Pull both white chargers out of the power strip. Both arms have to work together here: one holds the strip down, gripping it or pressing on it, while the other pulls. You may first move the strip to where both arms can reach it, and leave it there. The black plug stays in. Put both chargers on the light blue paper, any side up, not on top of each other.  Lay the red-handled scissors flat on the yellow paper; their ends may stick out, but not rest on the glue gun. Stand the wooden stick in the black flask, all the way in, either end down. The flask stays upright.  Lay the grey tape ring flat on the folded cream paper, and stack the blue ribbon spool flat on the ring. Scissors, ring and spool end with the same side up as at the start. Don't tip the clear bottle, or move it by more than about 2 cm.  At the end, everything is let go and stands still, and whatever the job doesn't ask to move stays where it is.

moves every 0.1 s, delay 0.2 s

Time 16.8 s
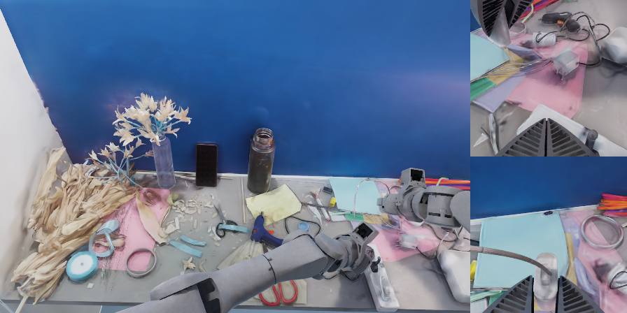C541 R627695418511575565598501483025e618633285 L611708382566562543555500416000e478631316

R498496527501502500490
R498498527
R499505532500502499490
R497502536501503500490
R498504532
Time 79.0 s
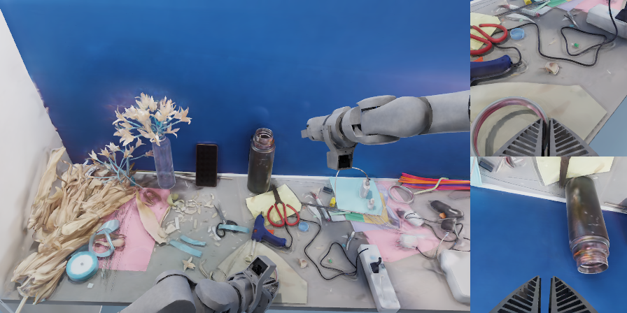C541 R557638435486566574402501480010e617544310 L536709355550571549570500428005e416645284

L502506502
L502505502
L501505503
L500505503
L499505503
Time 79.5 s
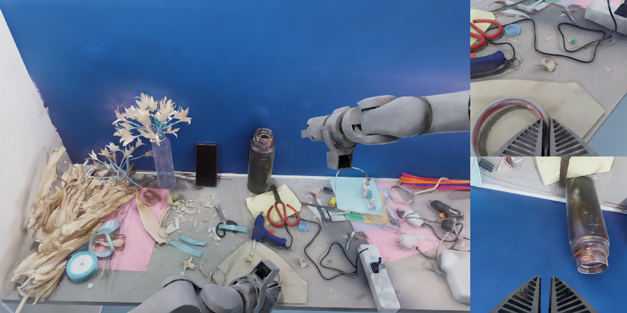C541 R557638435486566574402501480010e617544310 L538712355550571549570500428005e417645285

L499505503
L498503503501500500520
L498502503501500500520
L498502502500499500515
L498501502
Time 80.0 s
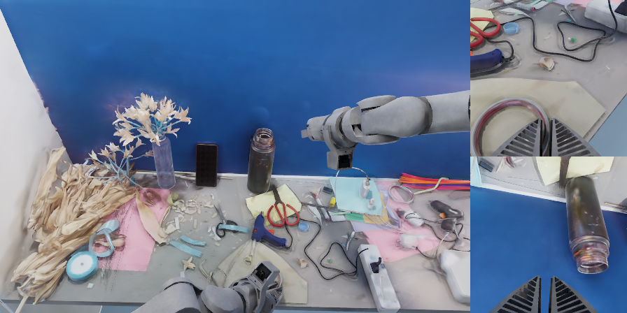C541 R557638435486566574402501480010e617544310 L538713355551571549570500428015e417645285

L498501502
hold
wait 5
L494484497
L489468493500499500500
L479472492501496501540
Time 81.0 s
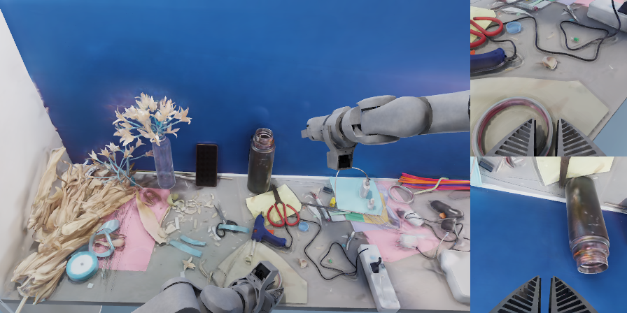C541 R557638435486566574402501480010e617544310 L537713356550571550570500429023e416645285

L472483493500493501540
L469488493499492500540
L468492494499492500537
L466497495499491500525
L465498496499490500509
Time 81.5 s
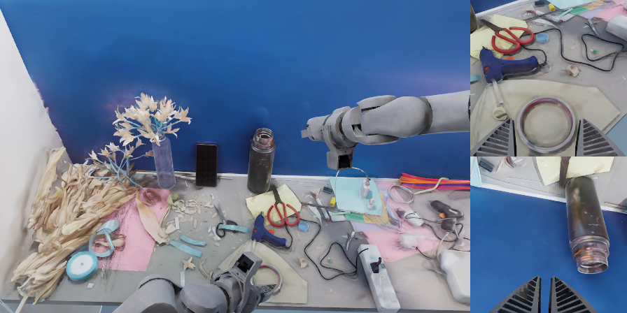C541 R557638435486566574402501480010e617544310 L524701356544571556578501438078e411644276

L479500495499494500500
L480499496500494500500
L471496500500491500500
L466497497499490500500
L480499496499495500500e499500477
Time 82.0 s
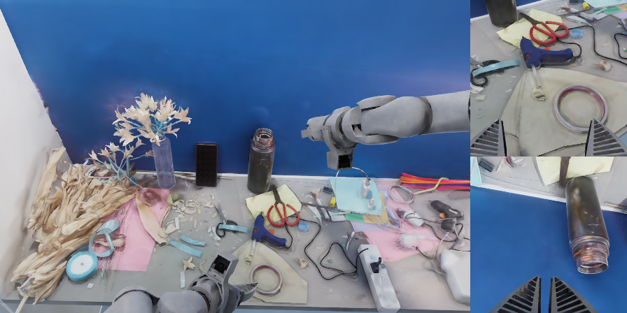C541 R557638435486566574402501480010e617544310 L510699356536571561586501449094e405642267

L480499496499495500500e502502474
L471498498500491500500
L466498498500490500500
L480499498500494500500
L480500496499494500500e507503477
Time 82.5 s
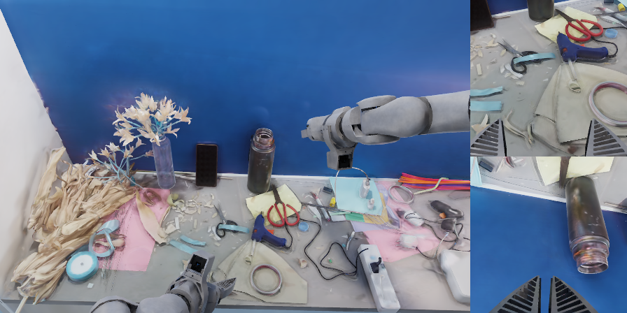C541 R557638435486566574402501480010e617544310 L493697357525571566593501464094e403640254

L470497499499491499500e509504470
L467499497499489499500
L482501496499494500500
L479500499500494500500
L469498502500491500500e510502477
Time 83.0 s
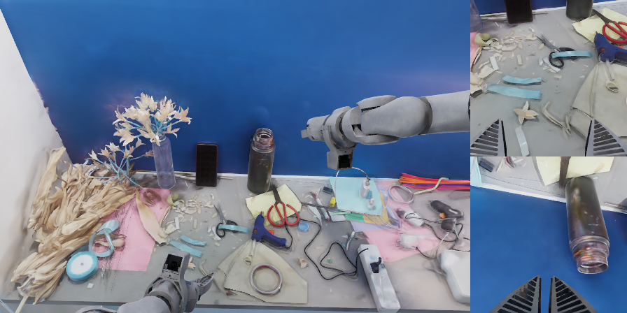C541 R557638435486566574402501480010e617544310 L479697357516571568597500477094e404639243

L466499499499489500500e515505474
L481500498499493499500
L480500499500494499500
L471500500500492500500
L466501499499490500500e516505481
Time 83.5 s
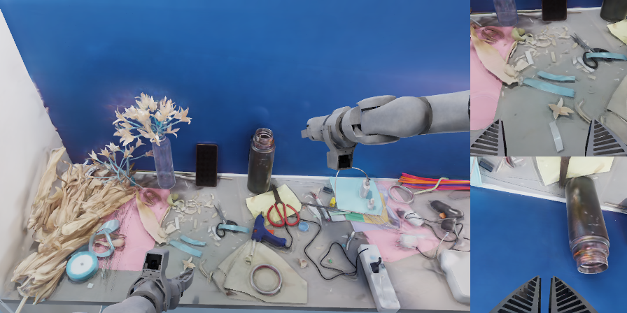C541 R557638435486566574402501480010e617544310 L465696358506571570600501491094e408639235

L480501499499493499500e517508486
L480502499499493499500
L469500501500491500500
L465502500499489500500
L480502499499493499500e514506493
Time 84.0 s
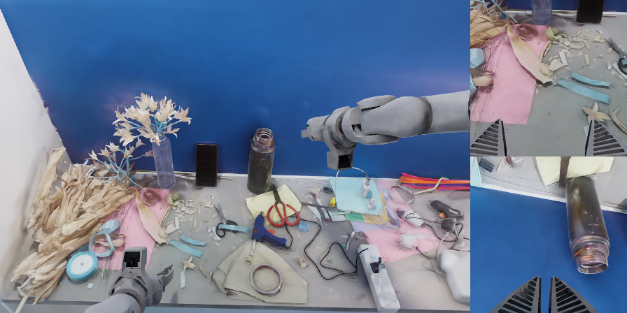C541 R557638435486566574402501480010e617544310 L450696359496572570600500506094e412640228

L480502500500494499500e515507493
L469502502500491500500
L463504500499489500500
L479502500499493500500
L480502501499494500500
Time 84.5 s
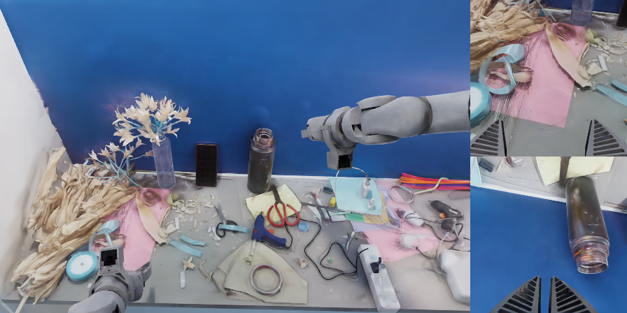C541 R557638435486566574402501480010e617544310 L435697359485572568598500521094e418642225

L471503502500492499500
L465503502500489500500e517511503
L481502501500493499500e517511504
L479501502500493500500
L472502501499492500500
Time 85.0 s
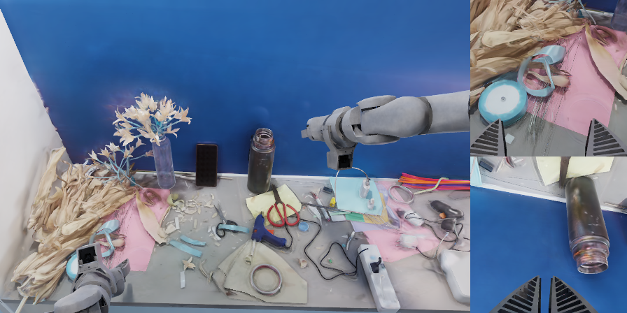C541 R557638435486566574402501480010e617544310 L421698360476573564594500535094e422645226

L472502501499492500500
L481502502500494499500
L489501502500496500500
L491501501500497500500e509506506
L490500502500497499500e510507506
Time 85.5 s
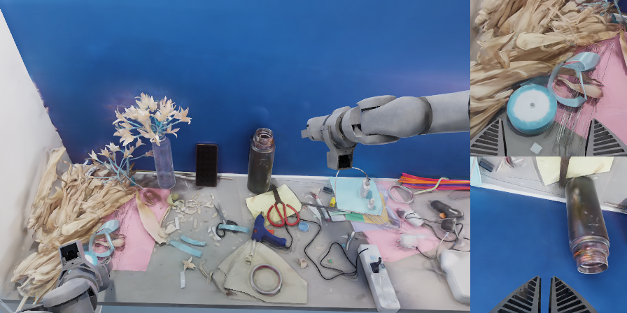C541 R557638435486566574402501480010e617544310 L408699360468573560589501546094e426649229

L489501500500497500500
L493501501500498500500
L493501501500498500500
L493500501500498500500e507505506
L494500500500498500500e508505506
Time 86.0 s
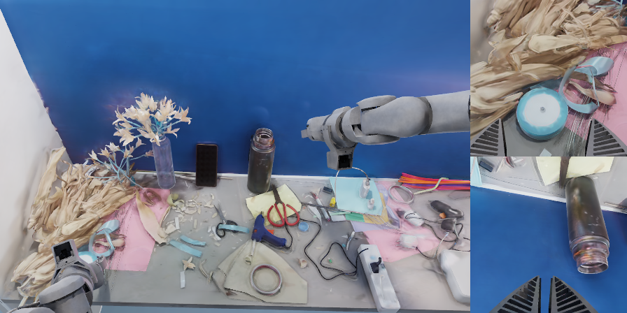C541 R557638435486566574402501480010e617544310 L404699360466573559587500550094e429650230

L495500500499498500500
L494500500
L498500501
hold
L502501501
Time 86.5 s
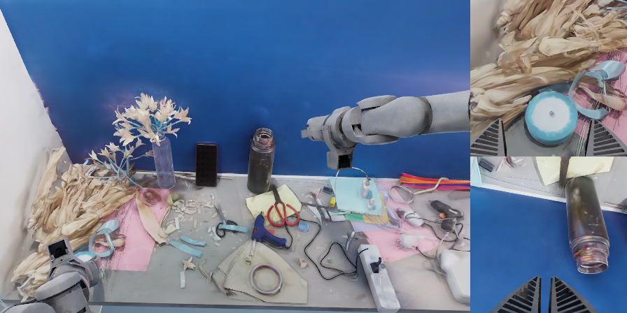C541 R557638435486566574402501480010e617544310 L400699360464573557585501553094e431652232

L502500501
hold
hold
hold
hold
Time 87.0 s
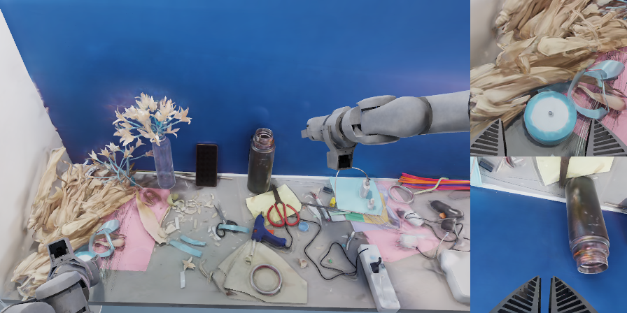C541 R557638435486566574402501480010e617544310 L401700361464574557585501552094e431652233

L499502501
L499504503
L498504503
L497502503
L496503503
L496504504
L496504504e503502502
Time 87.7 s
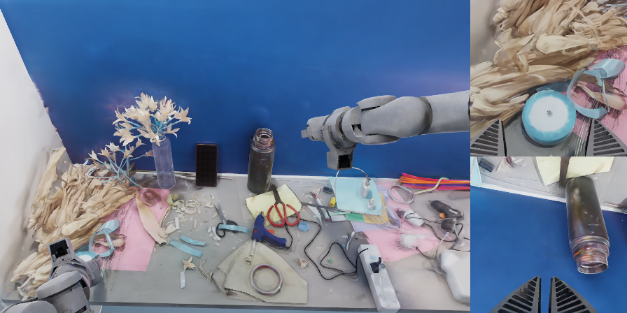C541 R557638435486566574402501480010e617544310 L401701361465574557585500552094e430652233

L497502503e504502502
L499503502
L497505502
L497505504
L496503503
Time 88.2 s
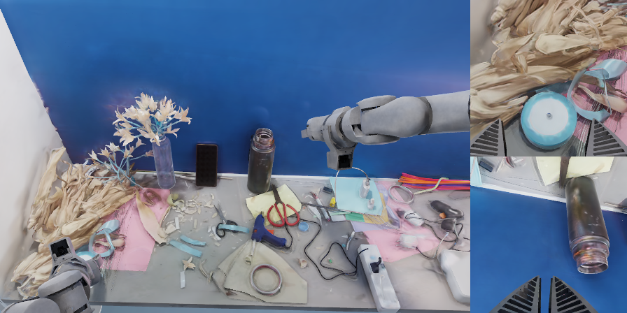C541 R557638435486566574402501480010e617544310 L400703363465574557585500552094e430652234

L496502504
L496503504
L497503504
L497502503
L496503504
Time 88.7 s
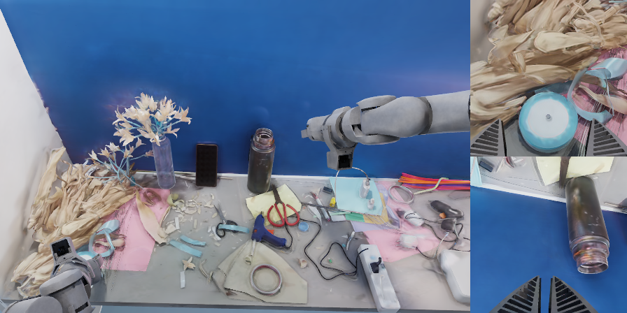C541 R557638435486566574402501480010e617544310 L399705364465574557585500552094e430652235

L496503504
L496503504e502502503
L497502503e503502502
L499504503
L498505503
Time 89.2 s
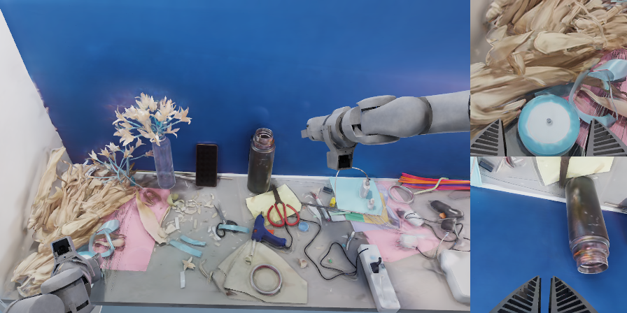C541 R557638435486566574402501480010e617544310 L398706366464574558585500552094e429652236

L497504504
L496502503
L496503503
L496504503
L497504503
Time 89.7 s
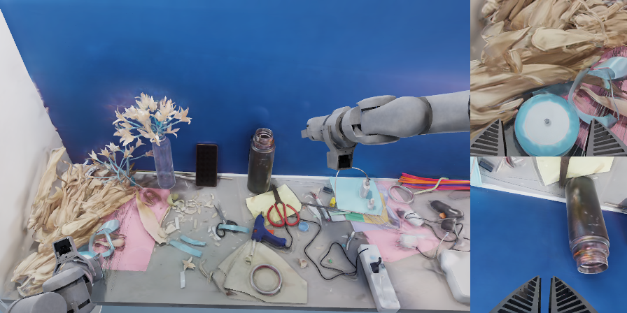C541 R557638435486566574402501480010e617544310 L398708367465574557585500552094e429653237

L497503503
L497503503
L497504502
L497504502
L497503501
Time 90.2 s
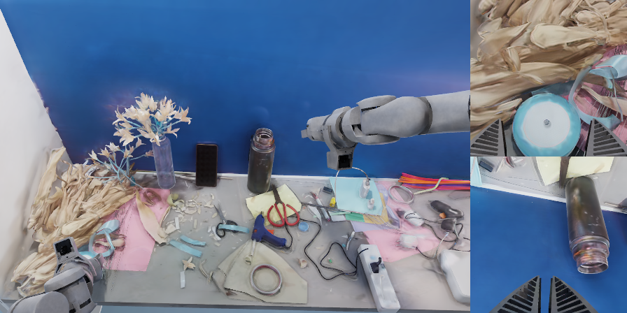C541 R557638435486566574402501480010e617544310 L398711368465574557585500552094e428653238

L497504500
L497505500
L498504500
L498504500
L498505499
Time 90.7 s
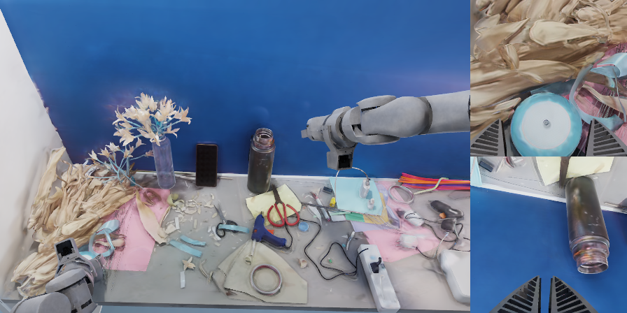C541 R557638435486566574402501480010e617544310 L397713369465574558585500552094e427652238

L498504499
L498502499
L497500500
L497500500
L498500500e504501500
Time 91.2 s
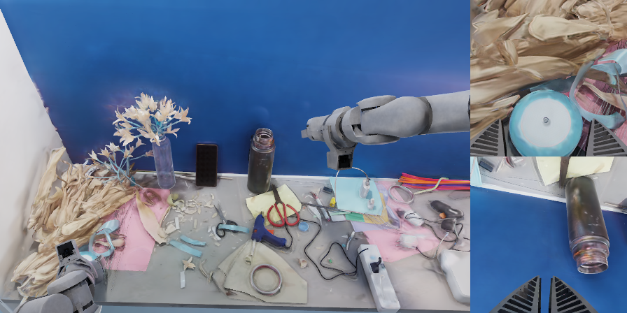C541 R557638435486566574402501480010e617544310 L397714369465574557585500552094e427652237

Le504501500
hold
hold
hold
L500500500500499500460
L500500500501499500460
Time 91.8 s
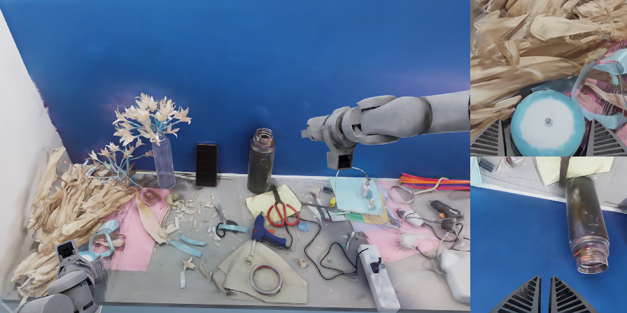C541 R557638435486566574402501480010e617544310 L397714369464574557585501552094e428652237

L499500500500500500460
L500500500500500500460
L500500500500500500460
L502487497
L504474493
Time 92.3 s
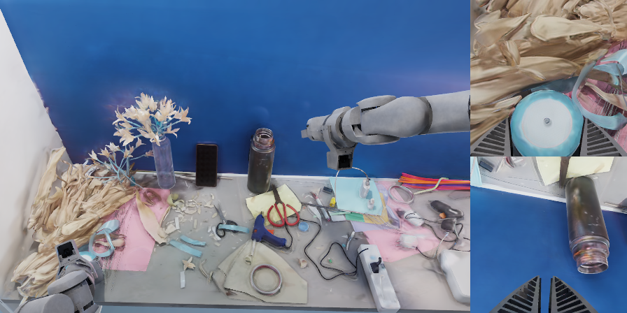C541 R557638435486566574402501480010e617544310 L397714369464574557585501553079e429653237

L508467490
L510465488
L509479493
L505494499
hold
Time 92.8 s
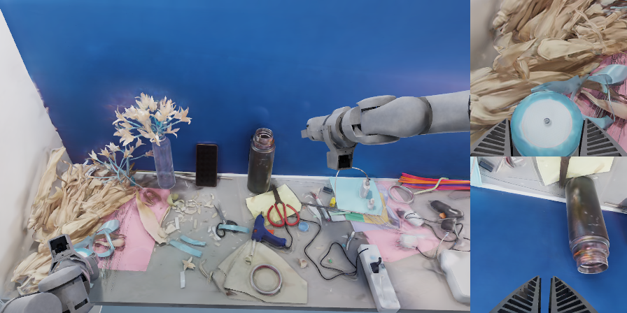C541 R557638435486566574402501480010e617544310 L399701364463573557585501553079e433654237

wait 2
L516499500500505500490
L531497500500509500490
L522498499500507500490
L522499498500507500490
L532498499500510500490
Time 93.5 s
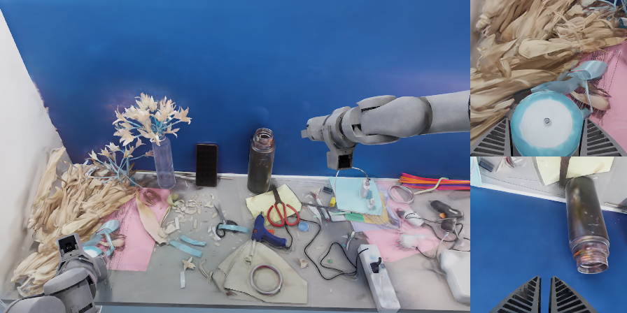C541 R557638435486566574402501480010e617544310 L406700364468573560588501547079e433653235

L536497499500511500490
L535497498500511500490
L537499498499512500490
L537499498499512501490e479490496
L522499498500507501490e480491497
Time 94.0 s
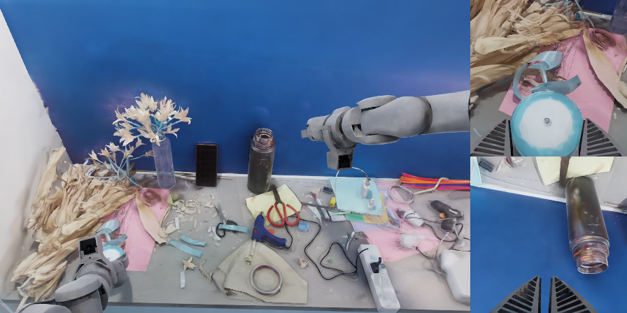C541 R557638435486566574402501480010e617544310 L423698364479573565595500531079e429651232

L518500498500507501490
L530500499500510500490
L536500499500512500490
L535500499500512501490e477490506
L533500500500512501490e475489509
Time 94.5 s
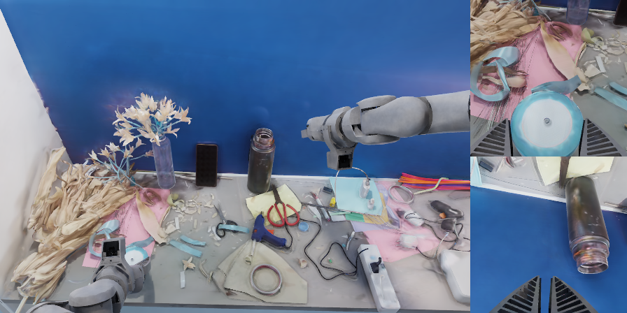C541 R557638435486566574402501480010e617544310 L437698364489573567599500516079e423648231

L534500499500512501490
L536500499500513501490
L535498501501512500490
L533499501501512501490e479491519
L533499502501512501490e478491524
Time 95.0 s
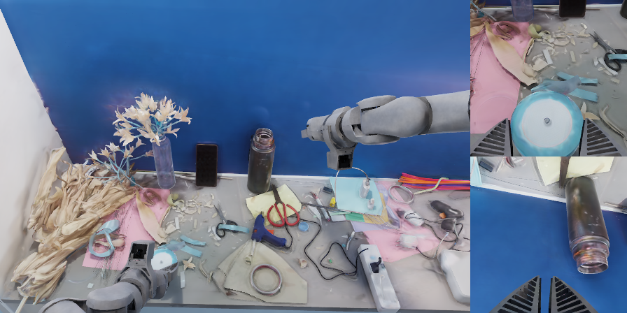C541 R557638435486566574402501480010e617544310 L459698363506574567600500492079e413644236

L533500502500512501490
L535499501500512501490
L535499501500512501490e486493529
L534500501500512500490e484490531
L530499504501512501490
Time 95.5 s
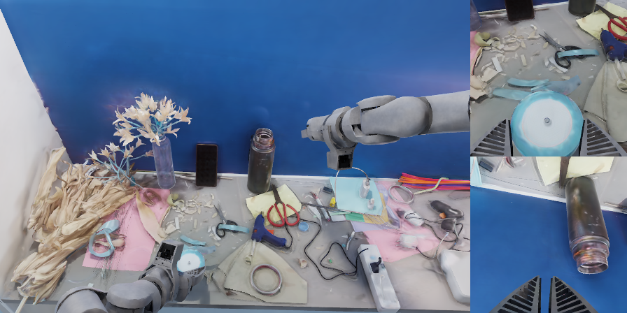C541 R557638435486566574402501480010e617544310 L478698362520574565596500471079e407642247

L534499502501512501490
L533499503501512501490
L532499505501512501490e493491537
L531499505501511501490e493489540
L529497507502511501490
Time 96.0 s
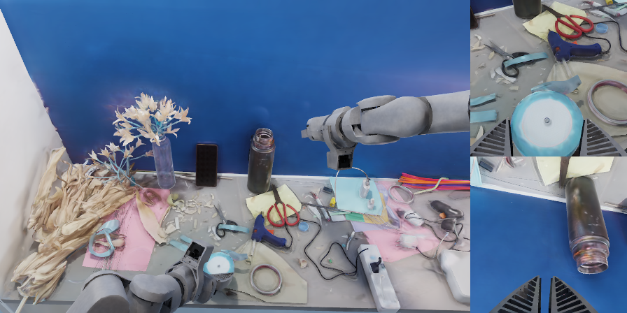C541 R557638435486566574402501480010e617544310 L498699360534574558587499450079e404640262

L532497506501511500490
L531499506501511501490
L533501506502510501490e506494537
L527501507502508500490e504491533
L518503510502504500490
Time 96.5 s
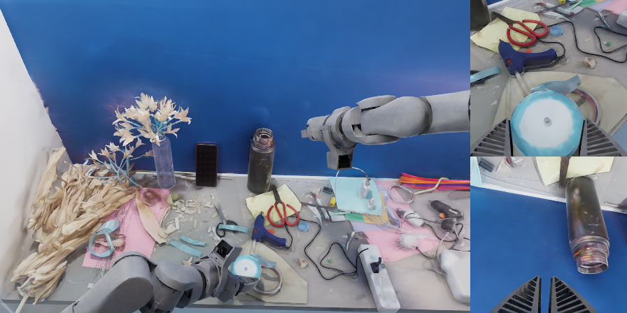C541 R557638435486566574402501480010e617544310 L514699359545574550575499434079e405639277

L516509507501502501490
L516510504500502500490
L509505504e502496512
L506505504e500495510
L504506505
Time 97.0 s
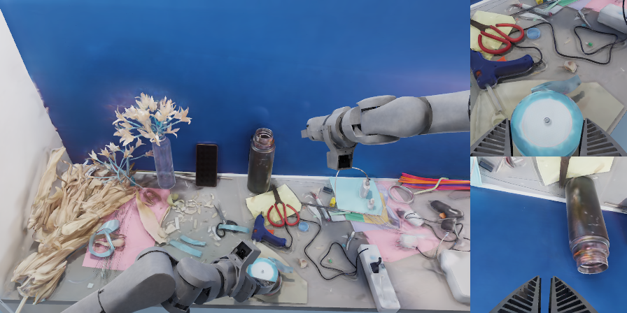C541 R557638435486566574402501480010e617544310 L526704360549574546568500427079e409638288

L504507504
L504505503
L504504502
L503503502
L501504502
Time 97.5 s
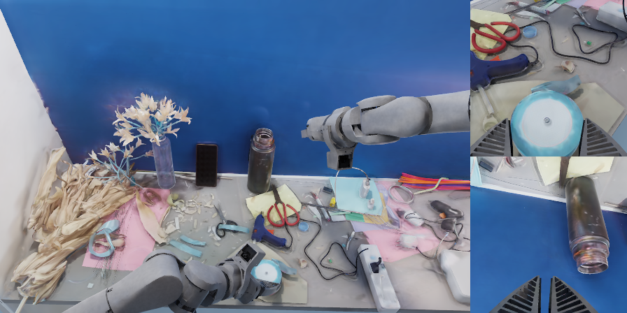C541 R557638435486566574402501480010e617544310 L529707360549574546569500427079e410638291

L500505502e498496504
L499506502e498496504
L497504504
L498503502501500500522
L498502502501500501522
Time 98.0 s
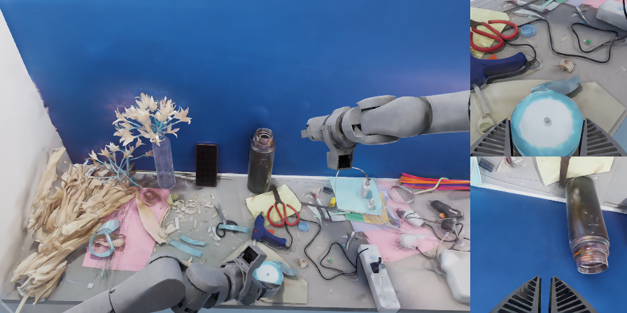C541 R557638435486566574402501480010e617544310 L530708360550573546569500427079e410638292

L498501501500499501521
L499501500500500500505
hold
L498501501
hold
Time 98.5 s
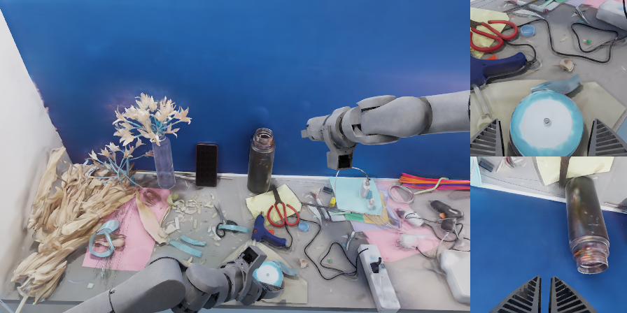C541 R557638435486566574402501480010e617544310 L530709361550573547568500427099e410637292

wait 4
L493485495
L486470489
L475463485
L467462485
L459466488
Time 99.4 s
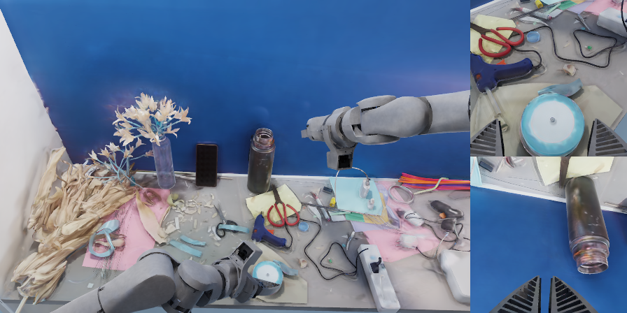C541 R557638435486566574402501480010e617544310 L525700359550573548569500428099e405634289

L455470490
L460476491e465446483
L466481490e472447483
L480490494
L494502492
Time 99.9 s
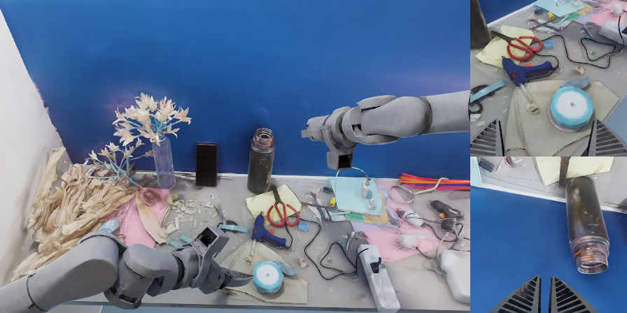C541 R557638435486566574402501480010e617544310 L508684356550573547569500427099e390617282

L501501496
L502499498
L502498499
L502498499
L502498499
hold
